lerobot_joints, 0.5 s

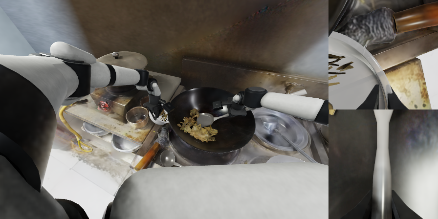R joints -33 65 -50 -116 -23 47 -58, 488 -305 166, 19 -15 -97, 97 -14 21, 15. L joints -72 20 -89 -60 5 -13 -76, 479 103 175, -34 3 -94, -69 67 27, 7. Torso joints 689. Base. Camera 65 55 678, 68 0 -73, -3 -100 -3
{"right_j1.pos": -33.0, "right_j2.pos": 65.2, "right_j3.pos": -50.1, "right_j4.pos": -115.6, "right_j5.pos": -23.2, "right_j6.pos": 46.9, "right_j7.pos": -58.4, "right_grip.pos": 17, "left_j1.pos": -71.9, "left_j2.pos": 20.5, "left_j3.pos": -88.5, "left_j4.pos": -60.5, "left_j5.pos": 4.8, "left_j6.pos": -13.1, "left_j7.pos": -76.0, "left_grip.pos": 8, "t1.pos": 689.1, "forward.pos": 0.0, "left.pos": 0.0, "turn_left.pos": 0.0}

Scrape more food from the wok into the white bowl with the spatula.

{"right_j1.pos": -28.4, "right_j2.pos": 66.0, "right_j3.pos": -45.0, "right_j4.pos": -114.1, "right_j5.pos": -16.2, "right_j6.pos": 38.6, "right_j7.pos": -53.8, "right_grip.pos": 0, "left_j1.pos": -71.9, "left_j2.pos": 20.5, "left_j3.pos": -88.5, "left_j4.pos": -60.5, "left_j5.pos": 4.8, "left_j6.pos": -13.1, "left_j7.pos": -76.0, "left_grip.pos": 0, "t1.pos": 689.1, "forward.pos": 0.0, "left.pos": 0.0, "turn_left.pos": 0.0}
